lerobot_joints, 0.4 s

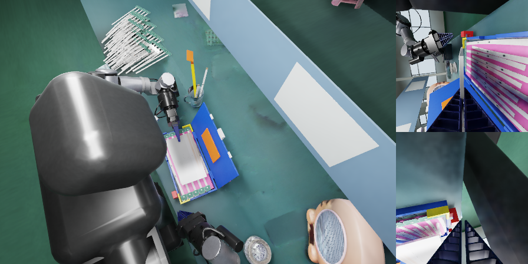R joints 5 -59 30 -122 -84 64 27, 91 -124 74, -26 59 -77, -96 -6 27, 8. L joints -12 49 -22 -72 124 88 -65, 224 162 121, -23 -93 -30, 3 31 -95, 5. Camera 142 -192 969, 19 37 -91, 89 -46 0
{"right_j1.pos": 5.1, "right_j2.pos": -59.3, "right_j3.pos": 29.5, "right_j4.pos": -122.5, "right_j5.pos": -83.8, "right_j6.pos": 64.3, "right_j7.pos": 27.3, "right_grip.pos": 7, "left_j1.pos": -12.4, "left_j2.pos": 49.3, "left_j3.pos": -21.6, "left_j4.pos": -72.4, "left_j5.pos": 124.3, "left_j6.pos": 88.2, "left_j7.pos": -64.9, "left_grip.pos": 5}

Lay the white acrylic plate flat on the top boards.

{"right_j1.pos": 5.1, "right_j2.pos": -59.3, "right_j3.pos": 29.5, "right_j4.pos": -122.5, "right_j5.pos": -83.8, "right_j6.pos": 64.3, "right_j7.pos": 27.3, "right_grip.pos": 0, "left_j1.pos": -14.0, "left_j2.pos": 47.3, "left_j3.pos": -22.8, "left_j4.pos": -67.3, "left_j5.pos": 123.1, "left_j6.pos": 89.2, "left_j7.pos": -62.1, "left_grip.pos": 0}
